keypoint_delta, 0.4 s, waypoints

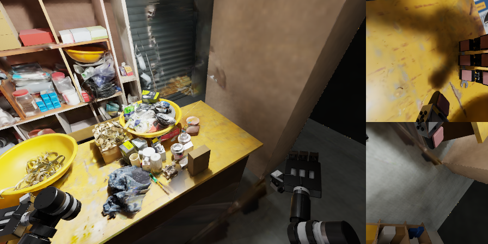R 458 671 418, -21 62 76, 97 6 21, 117, tips -37 85 167, 69 210 227, 67 239 202, 64 257 170. L -655 778 289, -53 50 69, 57 -40 72, 73, tips -24 -98 157, -8 -171 179, -16 -193 154, -17 -214 128. Base. Camera 816, 0 62 78, 100 0 0

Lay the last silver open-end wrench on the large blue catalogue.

R500500500501500500501500499t499500499i499500500r499500500 L499504500498502496503498503t500500499i501501499m500500500r499500500 B500500500
